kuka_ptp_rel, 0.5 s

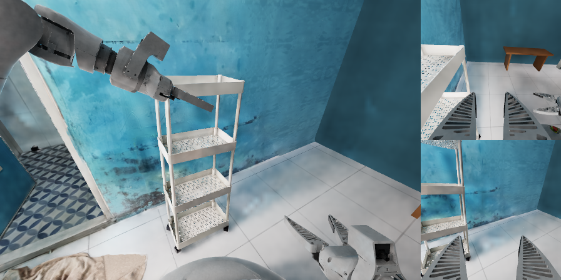R joints -128 3 8 -162 6 -17 6, 331 -255 535, 93 1 -38, 1 -100 -1, 118. L joints -11 54 20 -114 -70 79 -37, 521 40 820, 32 -79 -52, -90 -42 8, 60. Base. Camera 39 26 989, 85 -1 -52, -2 -100 -2

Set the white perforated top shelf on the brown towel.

L: PTP_REL {A1 -45.50, A2 -12.56, A3 48.48, A4 34.90, A5 20.40, A6 -5.87, A7 -28.25}
L: GRIP(60.0)
